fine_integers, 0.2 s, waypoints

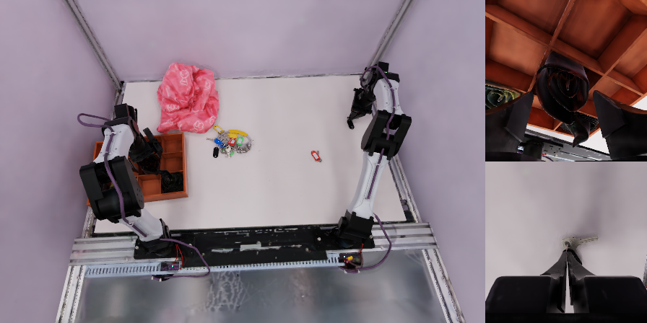R 502 -443 27, 29 7 -96, -28 -95 -16, 3. L 296 379 75, 20 13 -97, 57 -82 0, 88. Camera -177 47 947, 47 -2 -89, -5 -100 0
50216,-44284,2680,-29610,4573,-4172,343,29609,37944,7485,-29146,-9113,-3536,8757

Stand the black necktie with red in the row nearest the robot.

50216,-44284,2681,-29598,4561,-4212,0,30005,37830,6747,-28963,-9256,-3599,8761
